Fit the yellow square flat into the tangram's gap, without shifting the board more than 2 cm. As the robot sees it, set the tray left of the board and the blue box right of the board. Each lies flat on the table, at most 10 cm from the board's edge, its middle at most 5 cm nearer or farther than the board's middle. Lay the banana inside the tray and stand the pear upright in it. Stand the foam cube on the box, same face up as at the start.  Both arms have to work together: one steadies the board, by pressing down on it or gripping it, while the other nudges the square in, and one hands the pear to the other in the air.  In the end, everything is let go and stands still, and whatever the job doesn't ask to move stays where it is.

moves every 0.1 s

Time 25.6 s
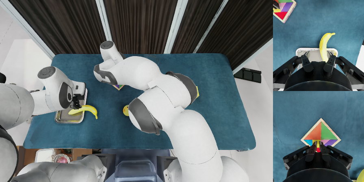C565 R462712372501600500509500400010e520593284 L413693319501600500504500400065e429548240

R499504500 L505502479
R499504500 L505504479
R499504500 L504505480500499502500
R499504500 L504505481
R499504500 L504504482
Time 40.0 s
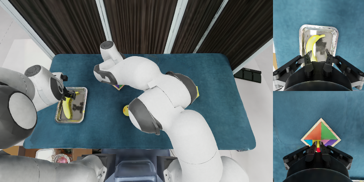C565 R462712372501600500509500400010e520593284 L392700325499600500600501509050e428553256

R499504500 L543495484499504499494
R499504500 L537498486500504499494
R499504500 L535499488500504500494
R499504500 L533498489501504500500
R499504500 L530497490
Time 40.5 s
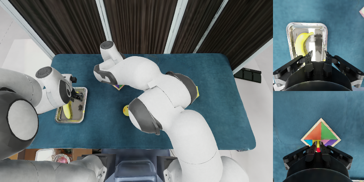C565 R462712372501600500509500400010e520593284 L403701323499600499600501503044e430552254

R500504500 L523495490
R499504500 L518497490
R499504500 L514499491501500500500
R499504500 L512501491
R499504500 L512503491
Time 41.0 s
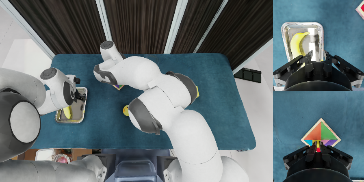C565 R462712372501600500509500400010e520593284 L407703323499600499600501501044e431552254

R499504500 L512505492
R500504500 L512507492500500500500
R499504500 L510506493
R499504500 L508505493
R499504500 L506503494
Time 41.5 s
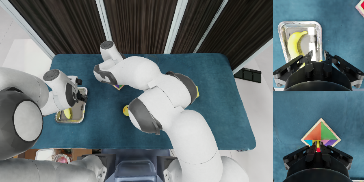C565 R462712372501600500509500400010e520593284 L408704322499600499600501500044e431553255

R499504500 L506501494
R499504500 L506500495
R499504500 L506500495
R499504500 L506500495
R499504500 L505499496
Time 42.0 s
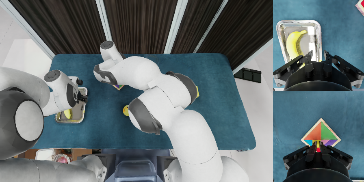C565 R462712372501600500509500400010e520593284 L409705322499600499600501500044e432553256

R500504500 L503498497
R499504500 L501497498
R499504500 L500497499
R499504500 L499496500
R500504500 L500496500
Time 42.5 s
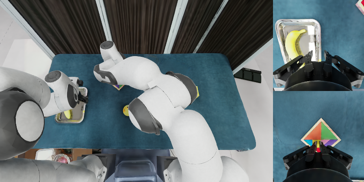C565 R462712372501600500509500400010e520593284 L410705321499600499600501500044e432553256

R499504500 L500497500
R499504500 L501498499
R500504500
R499504500
R500504500
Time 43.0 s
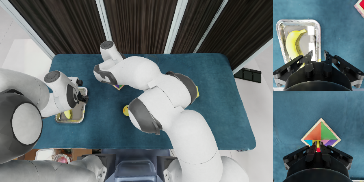C565 R462712372501600500509500400010e520593284 L410704321499600500600501501044e432552255

R500504500
R500504500
R499504500 L500507501500499500500
R499504500 L501513501500498500500
R499504500 L501514502
R500504500 L500518502
R500504500 L498521503
R499504500 L497520503
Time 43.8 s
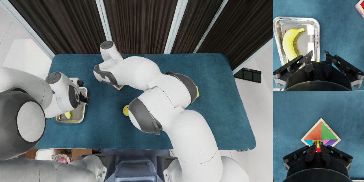C565 R462712372501600500509500400010e520593284 L411706321500600500600500504044e432553256

R499504500 L495520503499502501494
R500504500 L494520503499502501494
R500504500 L493519505500502501495
R500504500 L493517506
R500504500 L493514507500502501492
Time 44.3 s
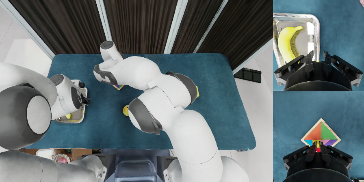C565 R462712372501600500509500400010e520593284 L412710320500600500600500504038e433554260

R499504500 L494511507500502501492
R499504500 L494509507500502500488
R500504500 L494508508
R500504500 L494508508500502500492
R499504500 L494508507
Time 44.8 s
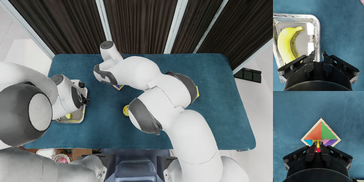C565 R462712372501600500509500400010e520593284 L411711320500600500600500503024e433555262

R500504500 L496507505499501501491
R500504500 L498505502499501501495
R500504500 L500501501500500500490
R499504500 L501496498500500500494
R500504500 L501496498500500500488
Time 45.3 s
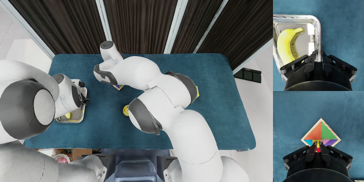C565 R462712372501600500509500400010e520593284 L410712322500600500600501503018e433556264

R500504500 L501495498500500500488
R500504500 L501495498500500500482
R500504500 L501494498500500500482
R499504500 L501494498500500500482
R500504500 L501494498
R500504500 L501494498
R500504500 L501494498
R500504500 L501494498
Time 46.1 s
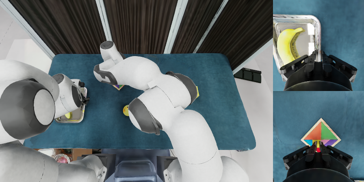C565 R462712372501600500509500400010e520593284 L410712322499600500600501503018e433556264

R500504500 L501495497
R500504500 L502495497
R500504500 L502495497
R500504500 L503496497
R500504500 L503498496
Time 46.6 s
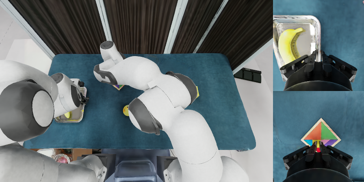C565 R462712372501600500509500400010e520593284 L409711322499600500600501502017e433556263

R500504500 L503499496
R500504500 L503501496
R500504500 L502501497
R500504500 L501502498
R500504500 L501502499
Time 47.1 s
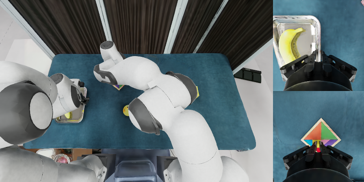C565 R462712372501600500509500400010e520593284 L410711321500600500600500503017e433555262

R500504500 L500502499
R500504500 L500502499
R500504500 L500502499
R500504500 L500502499
R500504500 L500502499
R500504500
R500504500
R500504500
R500504500
R500498500 L500496500
R500492500 L500490500
R501482499 L502486505
R501472499 L504483511
R511464490499495501500 L509484522
R520457482498491501500 L513486533
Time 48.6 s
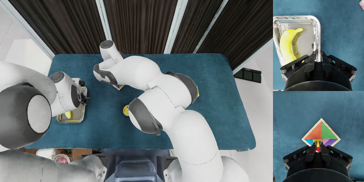C565 R462710372500600501510500400010e521592283 L412709322500600499600501504016e433555260

R523459479497490501500 L510489533
R532464471496487502509 L510492536
R538471466495485503509 L508495537501503501490
R541478461495483503509 L508497539
R543481459495482504506 L508500541
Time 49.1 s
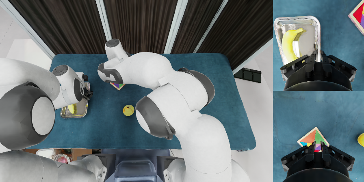C565 R472705364501600496525496403019e527581280 L417706330500600499600500504015e435555261

R543481457495481505506 L509501542
R541480457495481505506 L509502542
R541479457496481506506 L509503542
R540478457496481506505 L510503543
R539479457496482506505 L510503542
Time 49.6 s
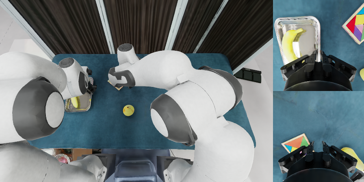C565 R487704352500600490547492412030e536572275 L421706340500600499600500503015e437558266

R539479457496482506506 L510502543
R538480458496482506505 L511502543
R538481458496482506505 L511502542
R538481458496482506506 L511502543501503500490
R538481459496482506506 L511502543
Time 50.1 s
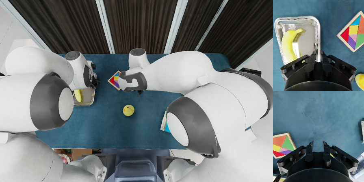C565 R501703339499599484565488425039e543564269 L426706350500600499600501503015e440561271

R538482459497482506506 L511502543
R538482459497482506505 L512501543
R539482459497482505505 L512501543
R538482459497482505505 L513501542
R538483459497482505506 L510503537
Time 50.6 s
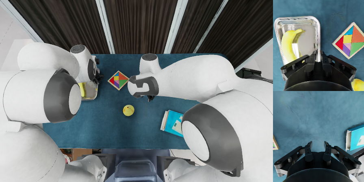C565 R515702327500598478581487442047e549559262 L430706360499600499600501502015e441564276

R538483459496482505506 L508505531
R538483459496482505505 L505506527
R539483458496482505506 L503507522
R539483457496482505506 L503507519
R539483457496483505506 L502508517
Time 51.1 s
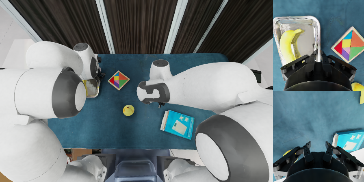C565 R528702316501597474591488460058e552555256 L431708364499600499600501502015e442567279

R540483457495482505506 L502506516
R541483457495482504505 L502505515
R542483458495482504505 L502503515
R543484459496482504506 L501502515
R544484459496482503505 L501502515
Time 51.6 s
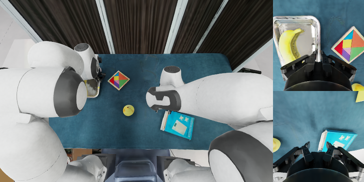C565 R540700304502595469598491481064e555551248 L431709364499600498600501502015e443568280

R545485459496481502505 L501502515
R545485458496481502505 L501502514
R545485458496481503505 L501501511
R545486459496481503505 L501500507
R545486459497481503506 L500499503
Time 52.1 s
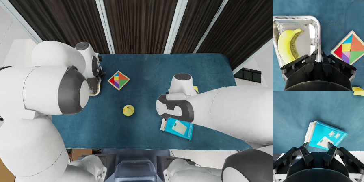C565 R556699291507593465600495506074e558549238 L432710368499600500600501502015e443570282

R545486458497481502506
R544486458497482502505 L500498498
R541489459497483502505 L499498498
R536491463497485503505 L499498498
R530493468497487502505 L499498498
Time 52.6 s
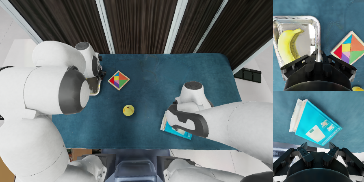C565 R570699279512592463596498526084e560547230 L432710368499600500600501501015e443570282

R525494473498489502500 L499498498
R521495477498490502500 L499498498
R516494483499493501500 L499498498
R513497486500495501500 L499498498
R511499488501497501500 L499498498
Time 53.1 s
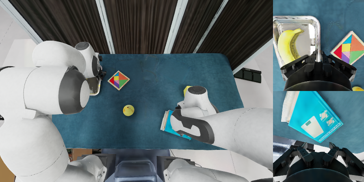C565 R574699274514591461594500534084e561547228 L432710368499600500600501501015e443570282

R510501489501497501500 L499498498
R510502489 L500498498
R510503489 L500498498
R510504489 L500498498
R509503490 L500499498
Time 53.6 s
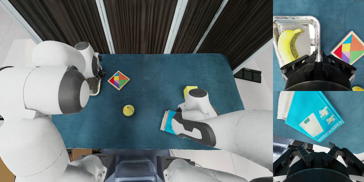C565 R576701272515591462593499536084e561547228 L431710368500600500600500500015e443570282

R508502492 L500499498
R507501493 L500499498
R506500494 L500499498
R506500495 L500500498
R506500495 L501500498
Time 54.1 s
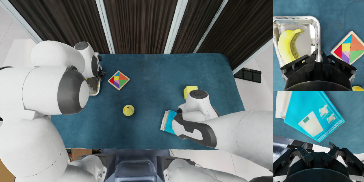C565 R577701271515591462593500536084e561547227 L431709368500600500600500501015e443569282

R505499495
R503499496
R502498498
R500498500
R500498501
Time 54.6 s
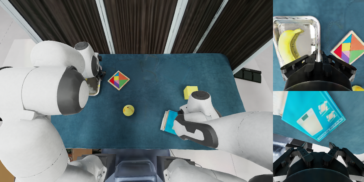C565 R578702270514591462593501536084e561547227 L431709368500600500600500501015e443569281

R500498501
R500498501
R499498500
R499498500
hold
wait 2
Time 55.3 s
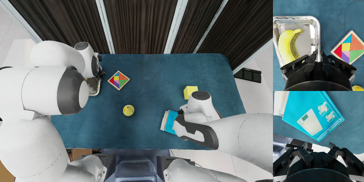C565 R578701270514592463593500537084e561547226 L431709368500600500600500501015e443569281

hold
hold
hold
R499508499 L500501500500500500525
R498515499 L500500500500500500525
R499525495 L500500500500500500525
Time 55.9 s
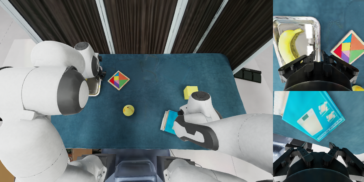C565 R578702270515592463593500538084e561547227 L432710367500600499600500500031e443569281

R501534492 L500500501500500501516
R501537492 L498492503
R501537495498503501500 L498485503
R498529504498504501500 L497470503
R497521512499504501500 L496457502
